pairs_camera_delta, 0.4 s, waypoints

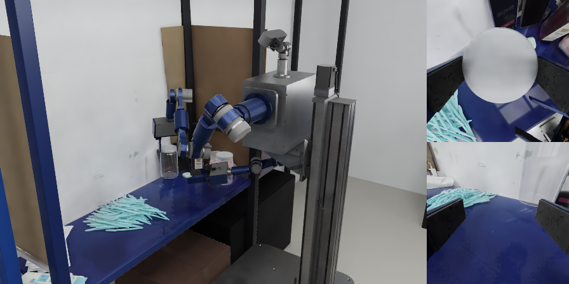R -102 162 1909, -98 14 12, 7 -33 94, 86. L -214 27 1958, -12 76 64, 94 -12 31, 79. Camera 906, 0 -94 -34

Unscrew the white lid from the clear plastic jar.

R: position x=+0 y=+0 z=+0 rotation rx=-0.1 ry=+0.0 rz=+0.0 | L: position x=+30 y=+36 z=-40 rotation rx=+0.3 ry=+15.8 rz=+5.5 grip=-41
